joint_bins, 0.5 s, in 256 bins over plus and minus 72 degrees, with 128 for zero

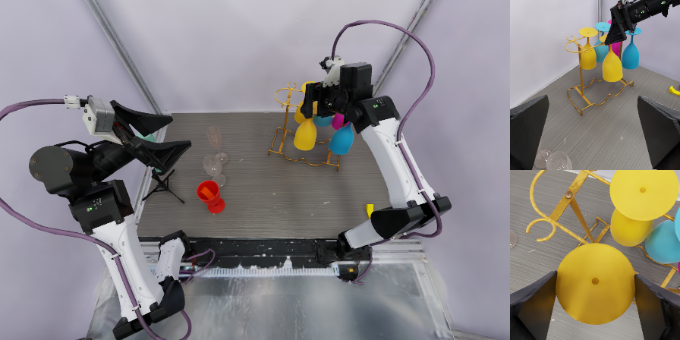R joints 16 89 106 -47 -4 3, 407 -172 367, 81 32 -50, 32 -94 -8, 75. L joints 23 46 76 -2 74 -27, 188 201 510, 61 -79 12, -79 -61 0, 86. Camera -112 13 855, 49 2 -87, 0 -100 -3

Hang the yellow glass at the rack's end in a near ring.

128 128 127 128 128 128 99 128 128 128 128 128 128 255
